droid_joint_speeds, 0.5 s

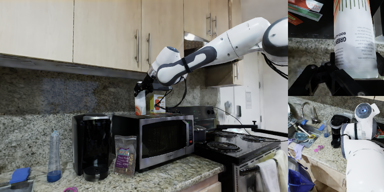R joints -29 12 12 -94 -18 157 19, 767 -243 423, 72 -32 -61, 39 92 -2, 64. Camera 316 536 375, 48 -88 5, -88 -48 0

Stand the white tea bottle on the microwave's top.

[-0.02, 0.00, 0.02, 0.01, -0.02, -0.01, 0.01, 0.73]
